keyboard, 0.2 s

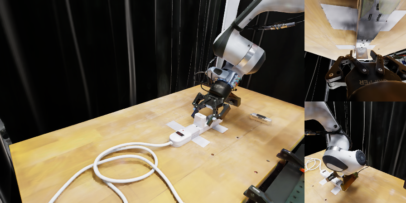R 199 384 645, -55 70 -45, 64 1 -77, 70. Camera 432, 1 43 90, 100 -3 0

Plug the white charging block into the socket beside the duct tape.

> d11 r29 w9 x1
